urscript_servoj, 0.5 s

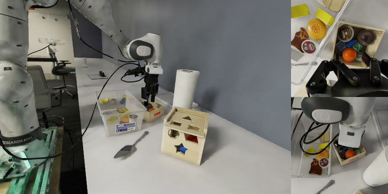R joints 20 8 -20 -122 3 130 58, 555 9 87, -1 -2 -100, 85 52 -2, 66. Camera 205 -629 374, 43 84 -33, 90 -44 5
servoj([0.3543, 0.1406, -0.3413, -2.1380, 0.0476, 2.2638, 1.0169])
rq_move(61)

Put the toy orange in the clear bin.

servoj([0.3437, 0.1626, -0.3387, -2.1281, 0.0723, 2.2921, 0.9641])
rq_move(60)
